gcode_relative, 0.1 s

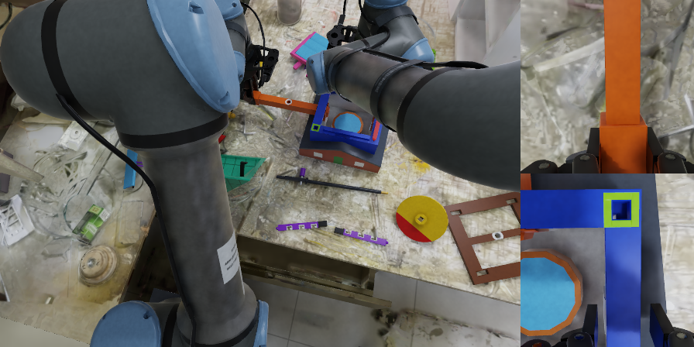R 693 -14 112, 5 8 -100, 100 -8 5, 36. L 640 265 82, 0 -7 -100, -100 9 -1, 29. Camera 91 7 885, 36 21 -91, 23 -96 -13

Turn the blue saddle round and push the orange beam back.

T1 G91 G1 X-0.3 Y-0.4 Z6.7 A0.0 B0.0 C0.0 S35.8
T2 G91 G1 X-0.6 Y-2.7 Z-0.1 A0.0 B0.0 C0.0 S0.0
